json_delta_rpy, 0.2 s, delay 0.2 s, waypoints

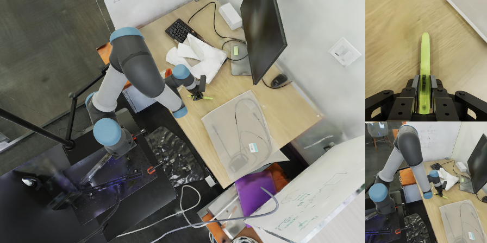R 538 -43 37, 30 -30 -91, -70 -71 0, 11. Camera 104 -432 1309, 19 24 -95, 79 -61 0

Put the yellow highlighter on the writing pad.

{"arm": {"position": {"x": -24.6, "y": -24.6, "z": 60.7}, "rotation": {"roll": -0.8, "pitch": 1.2, "yaw": -16.9}, "grip": 0.00}}
